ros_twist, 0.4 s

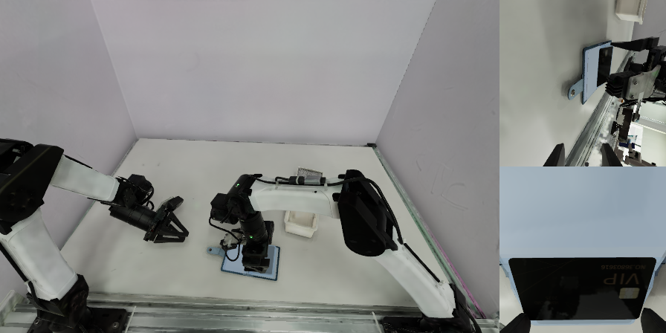R 181 -23 30, -4 -25 -97, 99 -16 0, 84. L 214 209 65, -14 -87 -47, -7 -47 88, 29. Camera -183 19 664, 76 0 -65, 2 -100 2

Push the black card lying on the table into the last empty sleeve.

right_twist: {linear: {x: 0.002, y: 0.010, z: 0.000}, angular: {x: 0.00, y: 0.00, z: 0.00}}
right_gripper: {position: 0.077}
left_twist: {linear: {x: 0.000, y: 0.000, z: 0.000}, angular: {x: 0.00, y: 0.00, z: 0.00}}
left_gripper: {position: 0.030}
